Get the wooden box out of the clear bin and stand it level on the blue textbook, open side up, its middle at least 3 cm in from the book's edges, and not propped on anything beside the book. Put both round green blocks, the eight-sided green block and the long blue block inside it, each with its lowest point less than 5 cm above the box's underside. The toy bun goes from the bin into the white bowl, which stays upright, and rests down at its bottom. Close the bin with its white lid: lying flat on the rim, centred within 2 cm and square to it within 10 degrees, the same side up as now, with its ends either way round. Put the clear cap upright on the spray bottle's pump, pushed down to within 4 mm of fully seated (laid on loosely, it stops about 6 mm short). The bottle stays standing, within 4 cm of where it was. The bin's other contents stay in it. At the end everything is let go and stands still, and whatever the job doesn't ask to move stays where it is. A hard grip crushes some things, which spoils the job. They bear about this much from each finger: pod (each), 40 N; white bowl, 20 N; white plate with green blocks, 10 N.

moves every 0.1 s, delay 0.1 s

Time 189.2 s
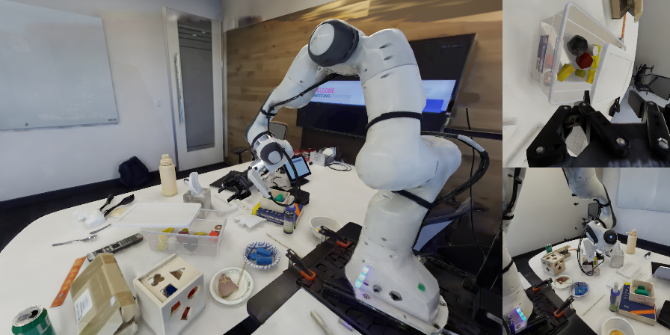C520 R469611459422561491440421486059e559476412

R464522498494515502495
R469521498495513501500
R474519498496512500500
R479517498497510499500
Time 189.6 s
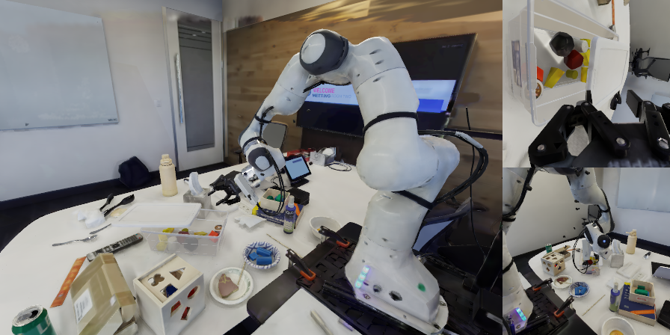C520 R459615458418557496443418499054e555481415

R487514498499507498500
R490513497499506498500
R492512497499506498500
R491512496499506498500
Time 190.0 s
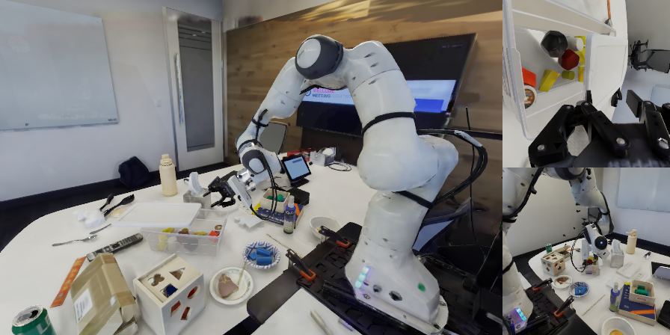C520 R455616459417556499444417503054e552484417

R491513495499506498500
R490513494499506498500
R491513494499506498500
R494512494499505497500
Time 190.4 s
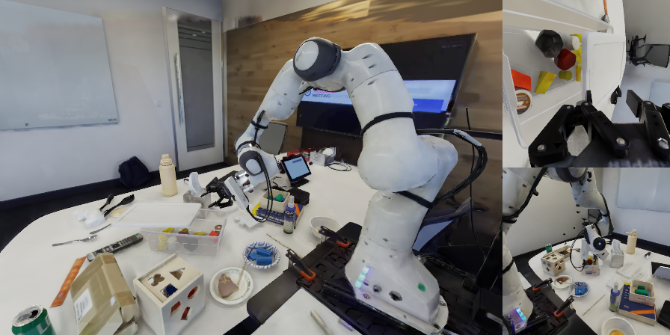C520 R452617459416554502446416507054e551485417

R497511494499504496500
R499510494500503496500
R500509495500503496500
R500509494500502496500
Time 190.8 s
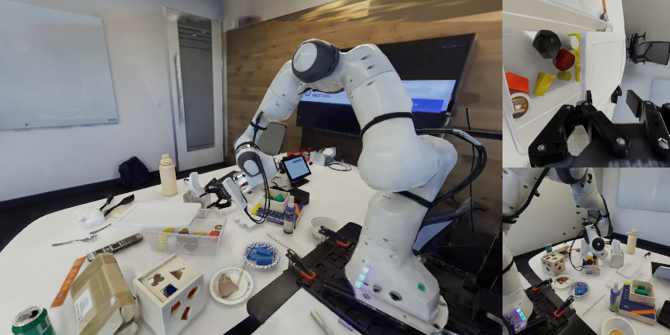C520 R451618459416554502446416508054e550486417

R500510494500502496500
R500508494500502497500
R500506496
R500503498
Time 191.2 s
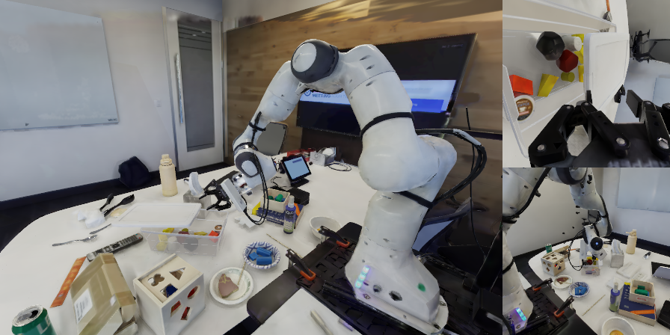C520 R451620457418557504444418509054e550486417

hold
R501499502
R501499502
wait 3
R495509505499498500500
R488518509499496500500
R482526511499496500500
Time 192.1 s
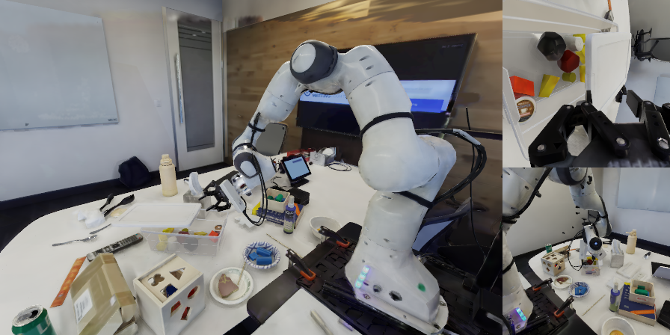C520 R450621458418557504444418508054e548488418

R480531510498496500500
R482529507498496499500
R482525503498497499500
R483520501498498499500
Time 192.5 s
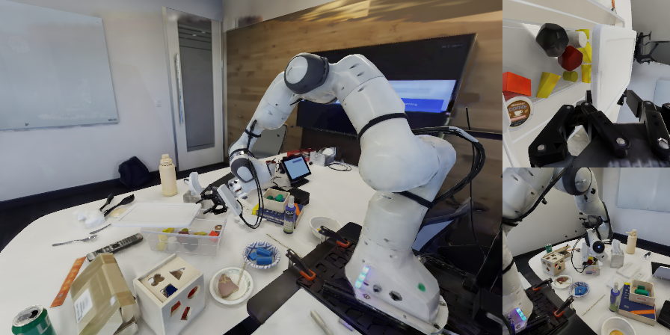C520 R446628461417556502444417507054e546495421

R485516499498498499500
R487513499498498498500
R492510499498498498500
R492508499498498498500
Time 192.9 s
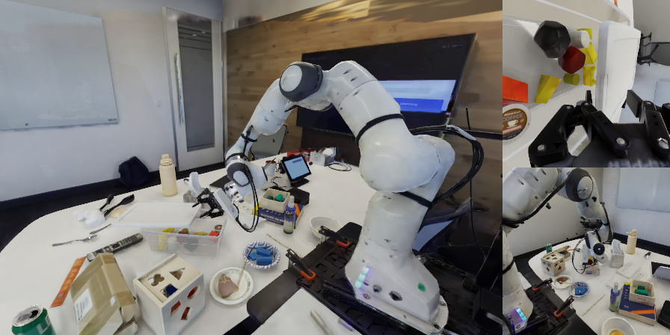C520 R442631461417556502444417507054e543499422

R493508499
R492508499
R491509498
R493508498
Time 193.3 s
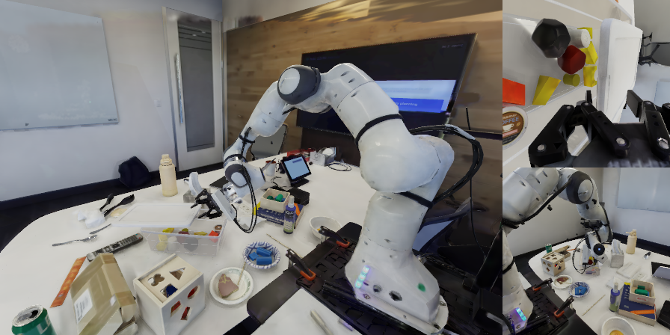C520 R440633461417556502444417506054e542501422

R495506498
R497504498
R499503498
R499503498
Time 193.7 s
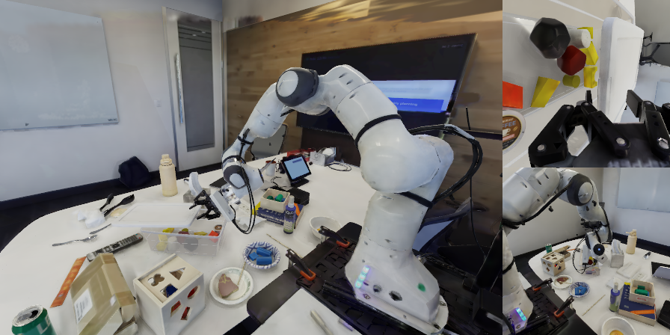C520 R439634461417556502444417506054e541502422

R499503497
R499502497
R499501498
hold
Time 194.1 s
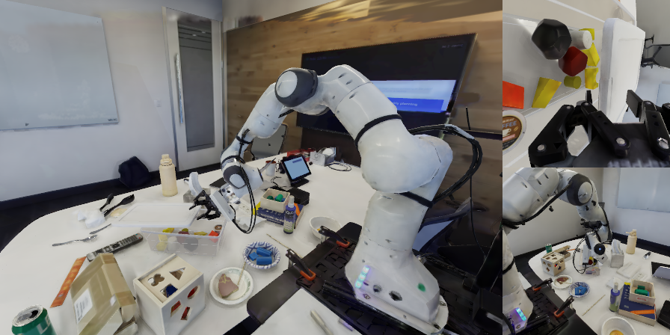C520 R439634461418557499443418507054e540502422

hold
hold
hold
R501500500500501500460
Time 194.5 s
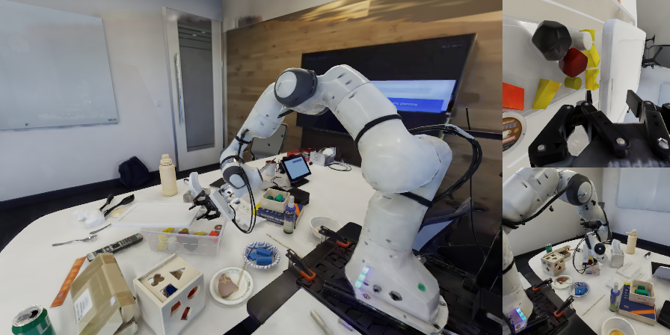C520 R439634461418557499443418507054e540502422

R500500500500501500460
R500500500500501500460
R500500500500500501460
R500499499500500501469
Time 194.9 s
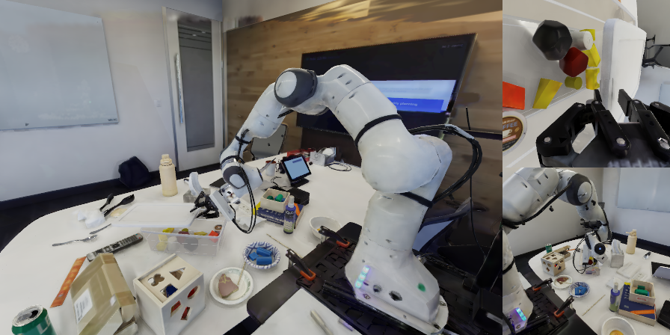C520 R439634461418558499443418507022e540502422

R500499500500500501478
R500499499500500501479
R500499499500500501479
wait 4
R507495497
R514490494500501502490
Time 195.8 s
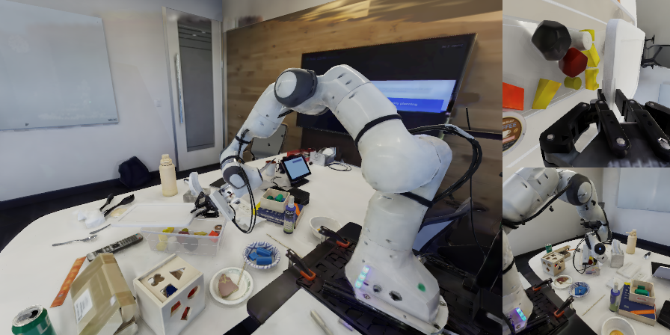C520 R439634461418557499443418507021e541502422

R524487488500501503490
R533484483501501503490
R542483479501501503490
R548483475501502502490
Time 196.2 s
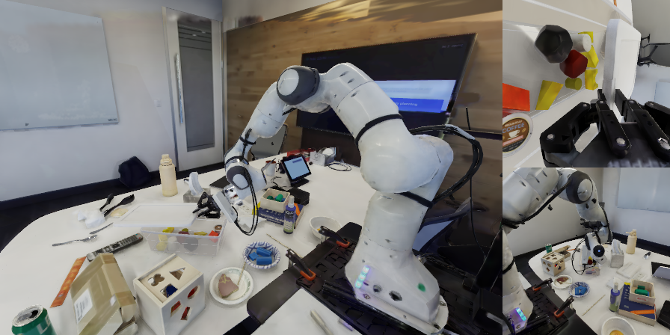C520 R444633459416554501446416508020e543499422

R552485474502501502490
R554486474
R553489478503501500490
R549491482503501500490
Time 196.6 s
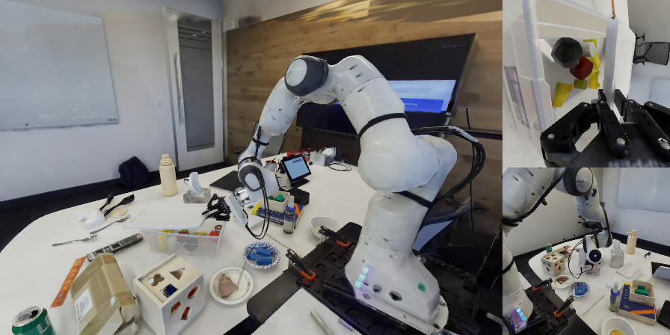C520 R456631453414551502449414508019e549493422

R540492486504500500490
R534493489503500499490
R529494491503500499490
R526495493503500498490
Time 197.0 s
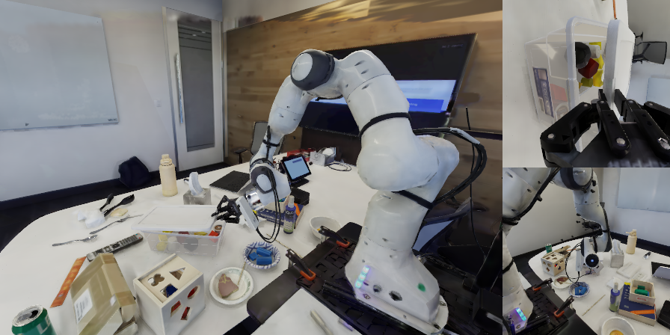C520 R465631450414550504450414508019e552490422

R523495495503500498490
R521496496503499498490
R520497497504499498490
R520498497504499498490
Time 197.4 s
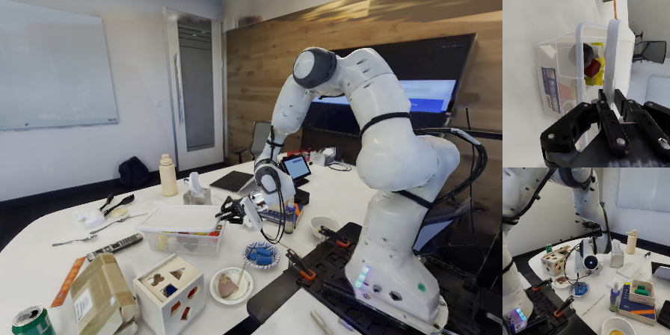C520 R468631450414550505450414507019e554488422

R520498497504499498490
R520499497503499498490
R518499497503499498490
R515498498503499497490
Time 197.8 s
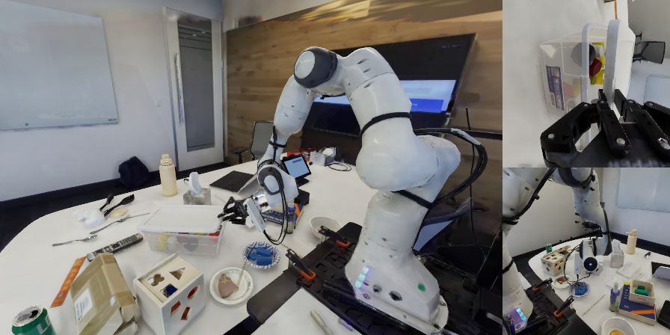C520 R471631449413550505451413506019e554488422

R513498498503499497490
R511497498503499497490
R511497498502499497490
R511497498502499497490
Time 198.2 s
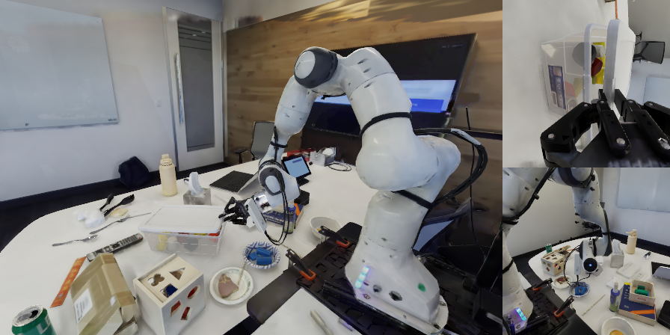C520 R472631449413550505451413506019e555488422

R510498498502499497490
R508499498
R504500498
R502501499
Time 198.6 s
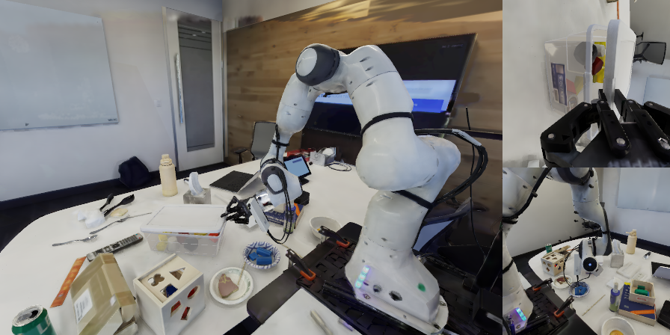C520 R474630449414551506449414504019e555486421

R500502499
R499503499
R498503499
R498503499
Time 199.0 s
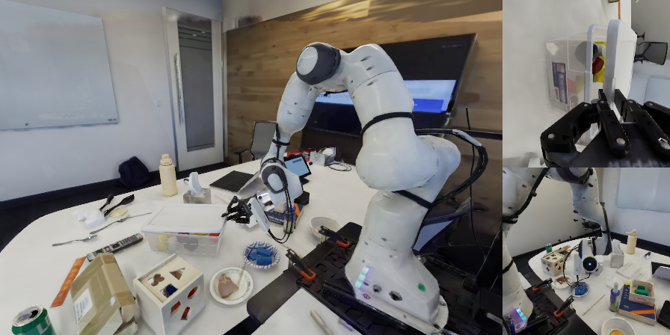C520 R475630449414551506449414504019e556486420

R498502499500500500514
R498502499500500500511
R497501500500500501511
R495498502
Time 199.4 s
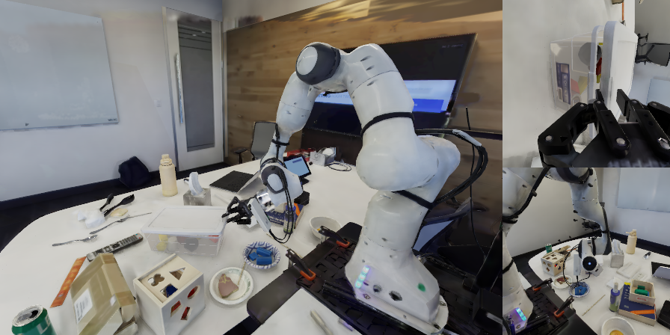C520 R475631448416553505447415503030e555486420

R495498503499501503500
R496498503499501503500
R496498503499501503500
R496498503
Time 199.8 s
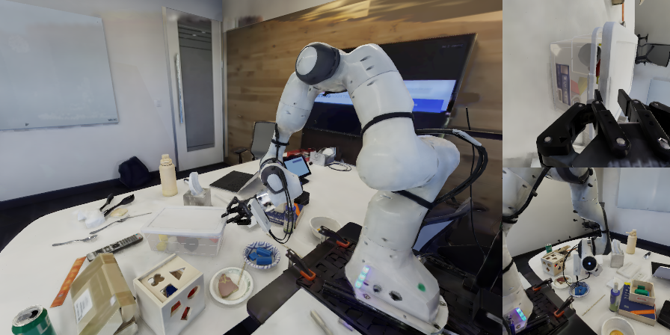C520 R475631448415553505447415503030e555486420

R497499503
R498499503
R499500503
R507499502
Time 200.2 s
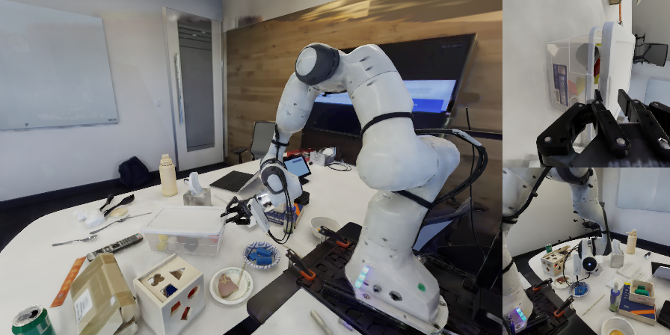C520 R474631448414551505449414503030e555486420

R515498501
R521494499
R524489496
R524474492500499497513
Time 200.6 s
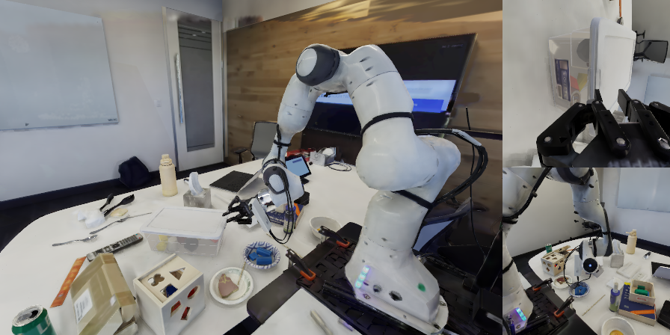C520 R477631451414551508449414505030e557485420

R522458489500498495513
R520445488499497489540
R521437487498497484531
R518442486499498483540
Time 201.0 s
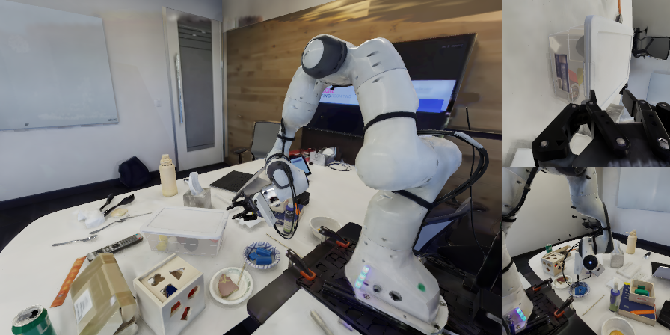C520 R482623452417556508444417507052e560478414

R516448484499498484536
R513466482500498488527
R513481483500497492519
R512493486500497495510
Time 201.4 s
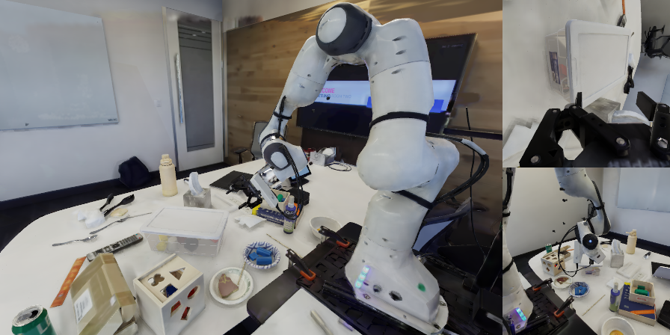C520 R483610451424564508436423507087e562468403

R512499488499497496500
R511500490499497496500
R510499492500498496500
R508497494500498497500
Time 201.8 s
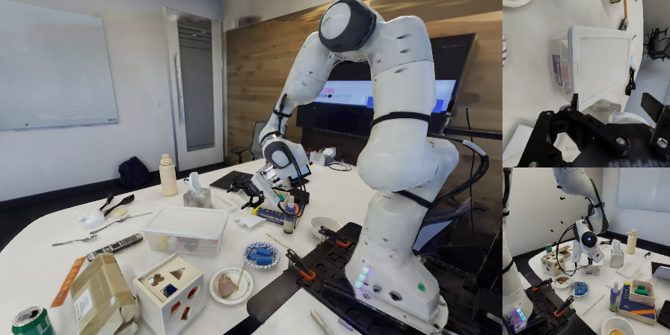C520 R485611449425566506434425506088e563467401

R505495496
R502495497
R500496498
R499499498
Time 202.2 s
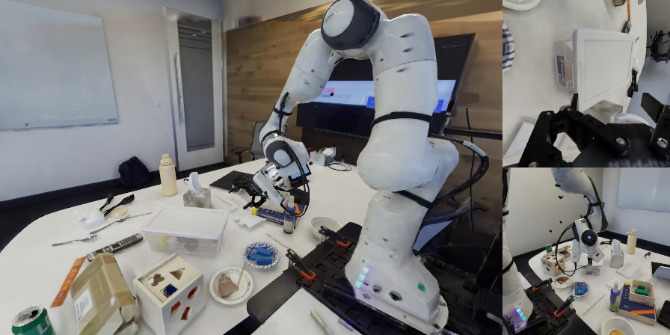C520 R486610448426567506433426506088e563466400

hold
R499502500
R499502501
R499502501
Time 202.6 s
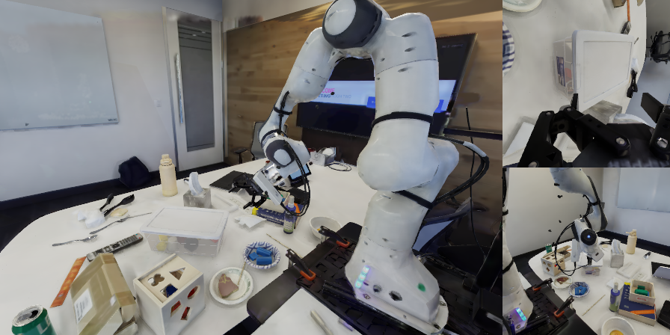C520 R486609447426567506433426506088e564465400

R499502501
R499502501
R499502501
R499502501
R499502501
R499502501
R499502501
R499502501
R499501502
R499501502
R499500502
R499500502
R499500502
R499500502
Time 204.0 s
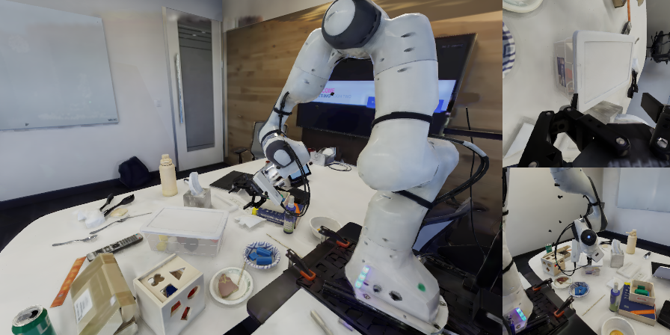C520 R486610447426567505433426506088e563466400

hold
hold
hold
hold
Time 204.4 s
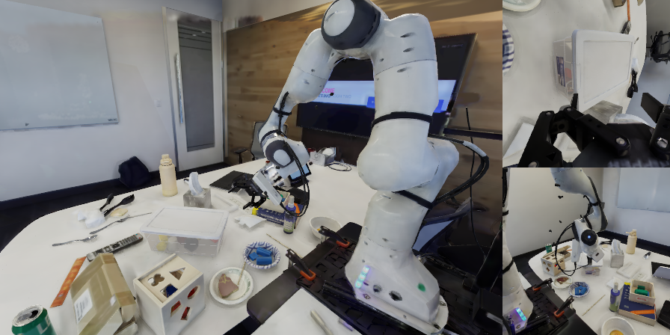C520 R486610448426567505433426506088e563466400

hold
hold
hold
hold
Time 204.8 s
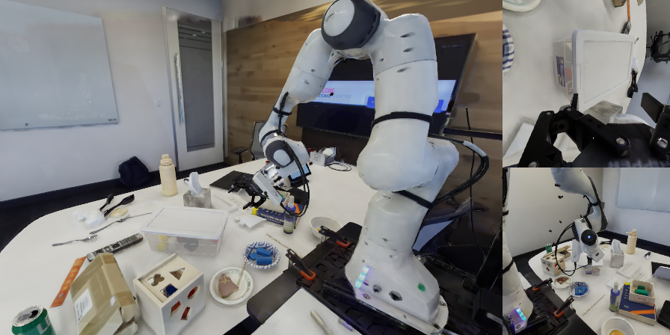C520 R486610448426567505433426506088e563466400

done
